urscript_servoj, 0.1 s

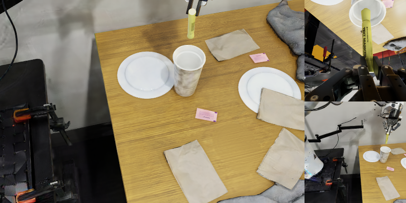R joints 42 58 -32 -57 3 77 138, 601 175 288, -36 -52 -77, 83 -56 -1, 17. Camera 352 -379 814, 14 52 -84, 97 -26 0
servoj([0.7358, 1.0157, -0.5632, -0.9942, 0.0535, 1.3521, 2.4116])
rq_move(206)

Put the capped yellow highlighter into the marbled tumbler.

servoj([0.7143, 1.0308, -0.5621, -0.9623, 0.0470, 1.3263, 2.4251])
rq_move(255)
